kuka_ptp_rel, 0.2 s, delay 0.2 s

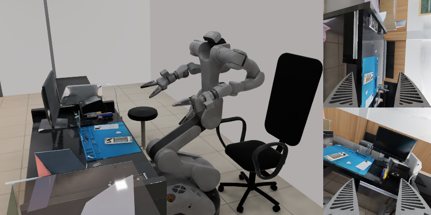R joints -156 2 7 -168 -18 -25 15, 110 -257 180, 93 1 -37, 14 -94 32, 119. L joints 152 -18 -13 -163 -98 20 25, 117 256 187, 94 -1 -35, 35 2 94, 119. Base. Camera 837 1651 802, -38 -86 -34, -91 41 0

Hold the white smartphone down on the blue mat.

L: GRIP(118.7)
SET_base({forward 9.9, left 2.1, turn_left 0.57})
